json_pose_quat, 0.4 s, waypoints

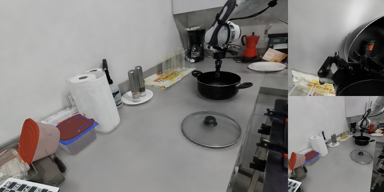R 503 -460 82, 0 0 -100, -24 97 0, 62. Camera 234 589 483, 61 -65 -45, -77 -62 -14
{"arm": {"position": [0.503, -0.460, 0.082], "rotation": [0.001, -0.122, 0.993, -0.002], "gripper": 0.062}}

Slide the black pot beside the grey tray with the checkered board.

{"arm": {"position": [0.501, -0.458, 0.083], "rotation": [0.000, -0.124, 0.992, -0.001], "gripper": 0.058}}
